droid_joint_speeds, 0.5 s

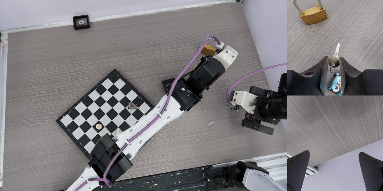R joints -26 74 51 -59 -3 -90, 199 -429 94, 16 -2 -99, 89 -43 15, 86. L joints -59 152 143 -22 -7 -2, 382 -276 110, 55 -66 -51, -78 -63 -4, 18. Camera 152 0 755, 26 -4 -96, -16 -99 0

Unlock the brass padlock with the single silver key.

[0.02, 0.30, 0.23, -0.07, 0.13, -0.17, 0.00, 0.02, 0.11, -0.16, 0.32, 0.10, 0.04, 1.00]
